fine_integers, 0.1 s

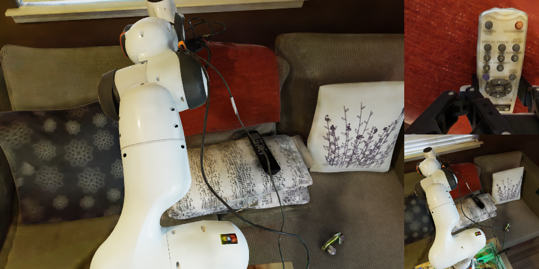R 821 -47 414, 19 -18 -97, -46 85 -25, 47. Camera -208 -32 1260, 64 -6 -77, -9 -100 0
82121,-4715,41428,-7454,28913,-3350,4693

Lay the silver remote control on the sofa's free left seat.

81616,-4503,42894,-7464,28905,-3355,708
